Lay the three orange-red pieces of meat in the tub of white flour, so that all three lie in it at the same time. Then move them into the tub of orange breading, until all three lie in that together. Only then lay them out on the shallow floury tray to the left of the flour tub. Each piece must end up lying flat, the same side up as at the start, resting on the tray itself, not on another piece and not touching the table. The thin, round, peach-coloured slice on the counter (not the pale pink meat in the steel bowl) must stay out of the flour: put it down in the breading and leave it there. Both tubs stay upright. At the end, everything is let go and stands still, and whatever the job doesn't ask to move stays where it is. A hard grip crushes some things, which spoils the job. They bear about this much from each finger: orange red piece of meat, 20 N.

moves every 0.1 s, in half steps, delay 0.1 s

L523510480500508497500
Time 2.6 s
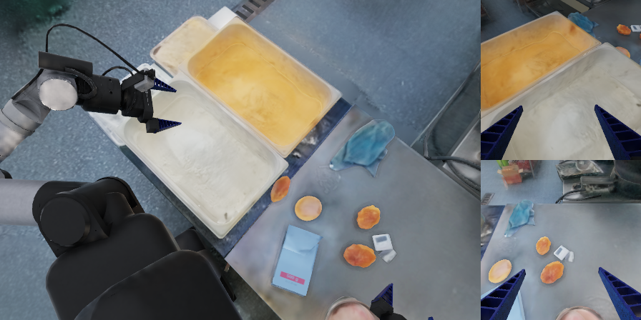C573 R601669219553557563576500435104e537671141 L455670341579558519522502402103e362631276

L548518462501514493500
L575526441501522490500
L588532429499528489500
L599538417498532487500e518554549
L606540413499534486500e526562558
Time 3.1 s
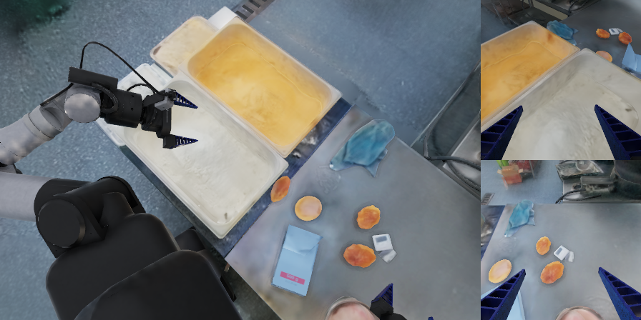C573 R601669219553557563576500435104e537671141 L472677328585552505505501400103e364637282

L612538409498534485500
L609540410496534486500
L607540411495534487500
L609540415495534487500e579562588
L614540422497534494500e602560595
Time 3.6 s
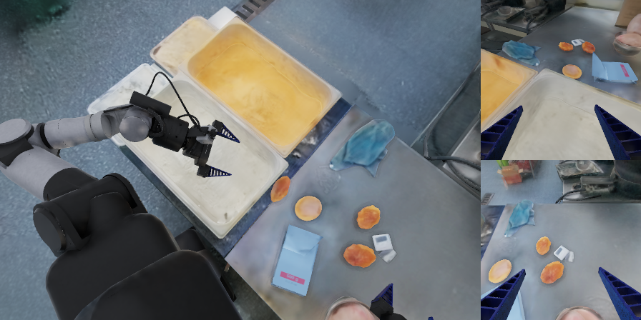C573 R601669219553557563576500435104e537671141 L500688305588541477474500403103e377649302

L618536429500532500500
L619532443505532507500
L618530453506530511500
L610522470509524514500
L598518478511520518500
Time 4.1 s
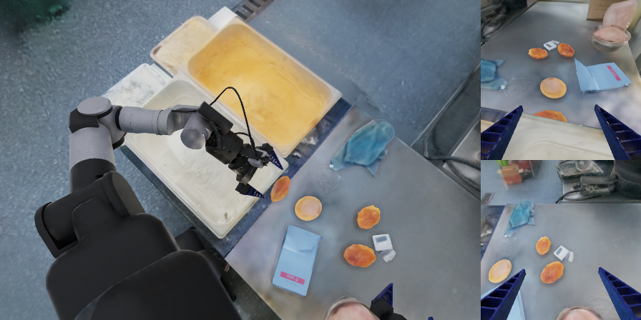C573 R601669219553557563576500435104e537671141 L530698290576546454448500414103e410661322

L580512489513516515500
L565508494512514514500
L534506498506506508500
L513500501
hold
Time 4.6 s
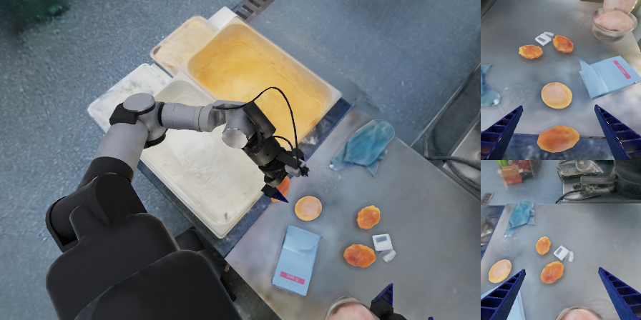C573 R601669219553557563576500435104e537671141 L545700287565558450439500421103e436662326

hold
hold
L526506486508500510500
L551510471515498519500
L560536460520500526500
L558572463524500533500
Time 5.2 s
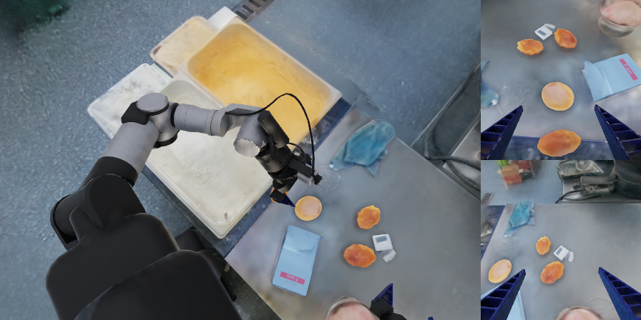C573 R601669219553557563576500435104e537671141 L551702284561565455441500420103e445660325

L540594474527498535500
L528596484526498534500
L517586494521498530500
L514570496518498525500
L507554501511498512500
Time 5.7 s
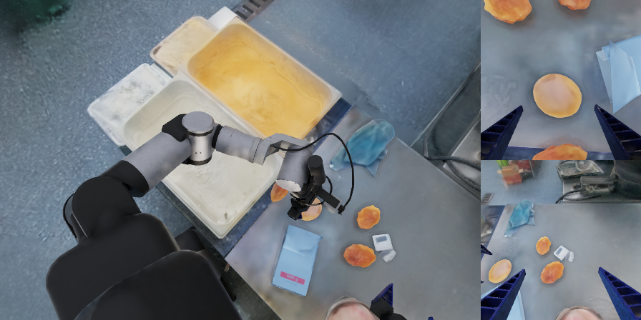C573 R601669219553557563576500435104e537671141 L561726278536589474442500419103e473659311

L503540500
L500522503
L499508499
hold
hold
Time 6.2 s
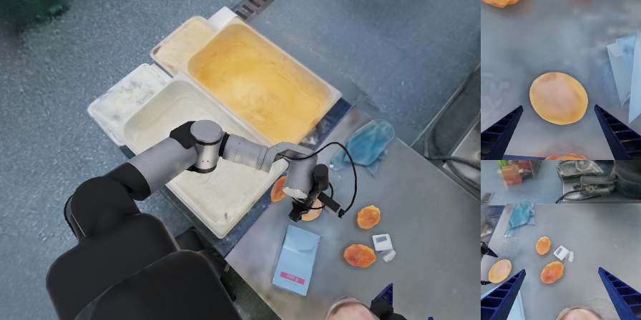C573 R601669219553557563576500435104e537671141 L562733278534591477442500418103e477660306

L503516497
L507532495
L504536496
L504532498
L500518500
L497506500
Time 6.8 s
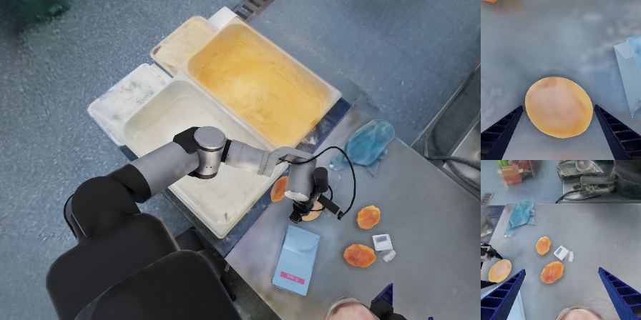C573 R601669219553557563576500435104e537671141 L563739277534591476442500419103e478662303

hold
hold
L499506501499500501495
L500512503500500503495
L503508500500500500494
L503498497500500500494
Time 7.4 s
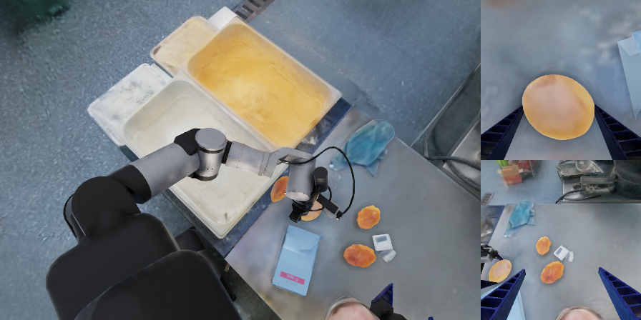C573 R601669219553557563576500435104e537671141 L563741277533591476442500418098e479663302

L500498500500500500494
L500498500500500500494
L500498500500500500494
L500500500500500500494
L500500500500500500494
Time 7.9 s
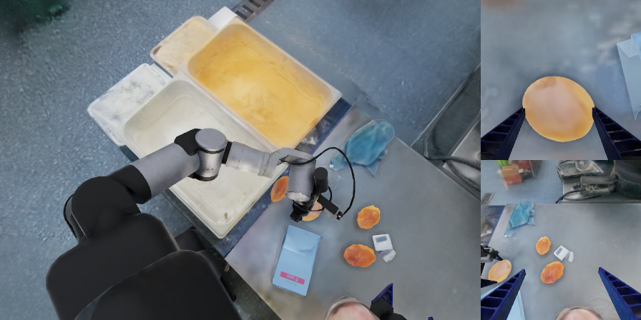C573 R601669219553557563576500435104e537671141 L563741277533591476442500418091e479663302

L500500500500500500494
L500500500500500500495
L500470506500500500507
L499438510
L505404524500492497500
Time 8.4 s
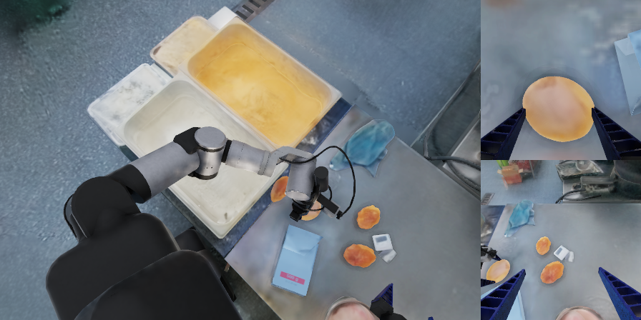C573 R601669219553557563576500435104e537671141 L562738277532592476442499418090e478661304

L503390532500482497500
L502376545500478497500
L501368550500478497500
L500370565500476497500
L498376571500476497500
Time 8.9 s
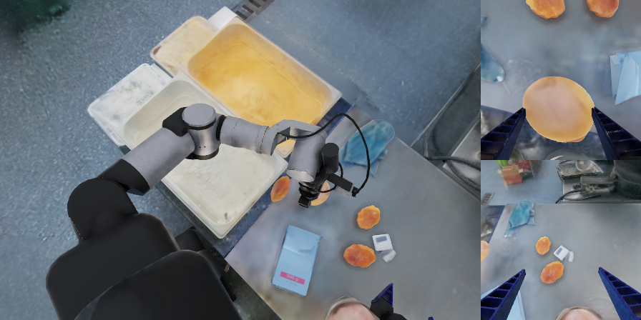C573 R601669219553557563576500435104e537671141 L562708289536592483459499409090e475650314

L488422600501476499500
L479464621500476497500e465490530
L461494635500474500500e454506533
L456500632500474500500
L453502633500472500500
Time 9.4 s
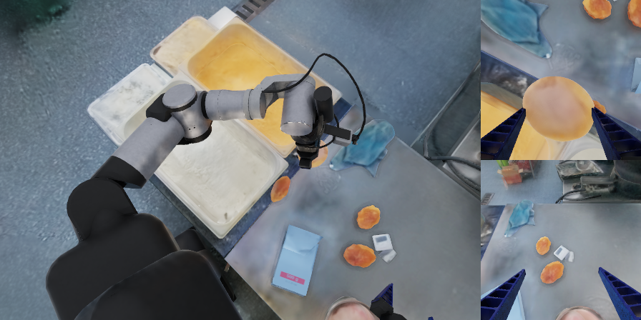C573 R601669219553557563576500435104e537671141 L556694318540591492480500402090e467643322

L451502631499472499500
L451516628499474499500
L453528630499474499500
L461566600499474499500
L471596571500472500500
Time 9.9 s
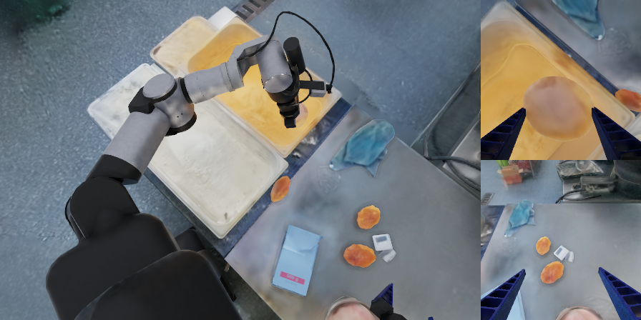C573 R601669219553557563576500435104e537671141 L544699352542591502504500400090e458643327

L482612532499478501500
L495608506499482501500
L498590496499488501500e507550480
L497574497499494501500e507542480
L500552500
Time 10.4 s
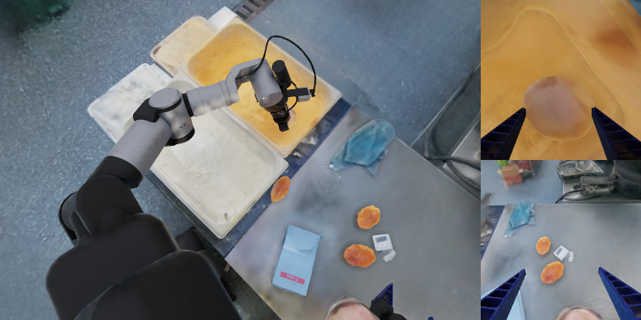C573 R601669219553557563576500435104e537671141 L541724359541591509520501402090e456654325

L499540499
L499520499
L499508499
hold
hold
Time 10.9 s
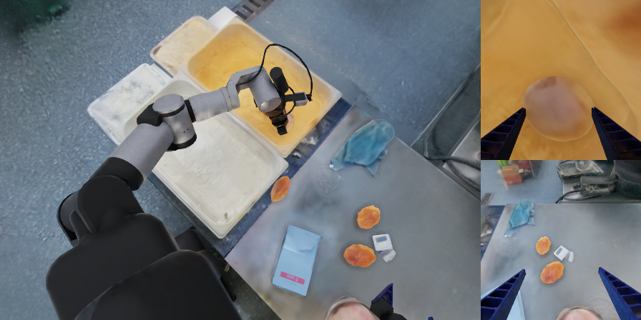C573 R601669219553557563576500435104e537671142 L541730359541591509521500402090e457657323

hold
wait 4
R504516517499502501491 L501498499500500500514
R509530532499502501491 L500494500500500500514
R508546548497502503495 L496472502500500500508
R511554556497504503500 L489450503
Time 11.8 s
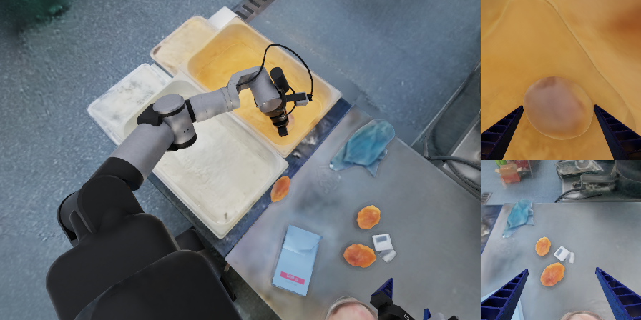C573 R602673223554558561575499434096e537673144 L541729358541591509521500402102e456656323

R511566569499504504500 L471426511501484499500
R514574574497506506500 L454414515500468500500
R514580577495506506500 L428414523500460500500
R515580579496504504500 L414416527500456500500
R512584576496504504500 L395430532501454501500
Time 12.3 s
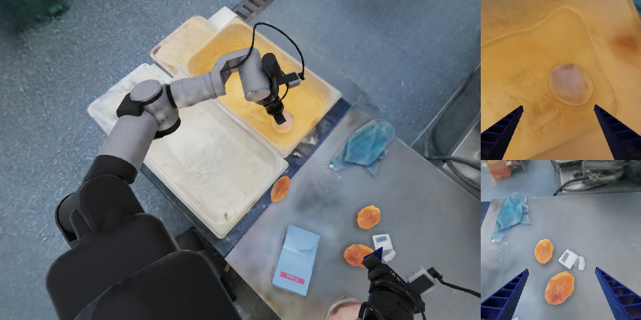C573 R607691240556561556571500429095e538678157 L529708363538591519546499411103e444650329

R512586573496506504500 L391440531501454501500
R511584569497506506500 L383454534500454503500
R510584563497506506500 L381460536499452501500e422478502
R511576553496506504500 L381466536499454501500e426476498
R508570548496504504500 L386468534499456501500
